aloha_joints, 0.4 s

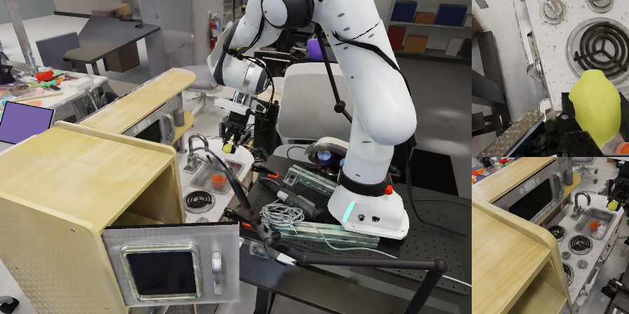R joints 12 31 -38 -128 63 124 28, 476 -128 221, 11 51 -85, 98 -20 1, 36. Camera 47 764 857, 34 -76 -56, -91 -41 0
[0.204, 0.547, -0.660, -2.226, 1.097, 2.164, 0.486, 0.40]

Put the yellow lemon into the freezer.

[0.147, 0.272, -0.287, -2.519, 1.492, 2.280, 0.333, 0.00]
